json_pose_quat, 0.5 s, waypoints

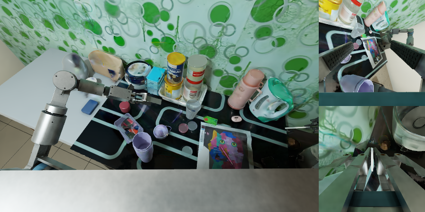R 425 -816 252, 36 -33 -87, -93 -2 -38, 6. L 459 13 441, 8 -86 -50, -46 -48 75, 92. Base. Camera 55 -2 1006, 57 0 -82, -1 -100 0
{"right": {"position": [0.425, -0.816, 0.252], "rotation": [0.016, -0.666, 0.701, -0.253], "gripper": 0.006}, "left": {"position": [0.459, 0.013, 0.441], "rotation": [0.478, 0.845, -0.183, 0.153], "gripper": 0.092}, "base": [0.000, 0.000, 0.000]}

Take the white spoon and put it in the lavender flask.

{"right": {"position": [0.409, -0.690, 0.276], "rotation": [0.094, -0.660, 0.719, -0.195], "gripper": 0.000}, "left": {"gripper": 0.093}}
